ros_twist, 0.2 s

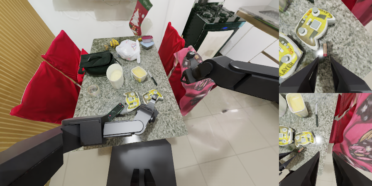R 539 -218 218, 39 14 -91, 34 -94 1, 34. L 410 -36 61, 44 -24 -87, -47 -88 1, 32. Base. Camera 218 24 594, 52 1 -86, 2 -100 0

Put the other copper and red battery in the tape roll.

right_twist: {linear: {x: 0.000, y: 0.000, z: 0.000}, angular: {x: 0.00, y: 0.00, z: 0.00}}
right_gripper: {position: 0.036}
left_twist: {linear: {x: 0.012, y: -0.004, z: -0.037}, angular: {x: 0.03, y: -0.05, z: -0.01}}
left_gripper: {position: 0.033}
cmd_vel: {linear: {x: 0.000, y: 0.000}, angular: {z: 0.00}}
